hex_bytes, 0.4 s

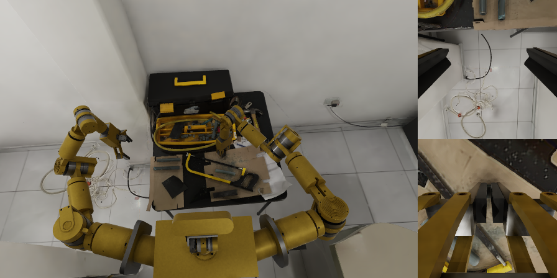R 65 1336 586, 0 100 -1, 77 1 64, 5. L -439 1164 538, 21 98 1, 3 0 -100, 90. Camera 1358, -1 89 46, 100 1 0

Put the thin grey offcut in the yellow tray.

9177BF4D88208F2925FFF800800800800800800000
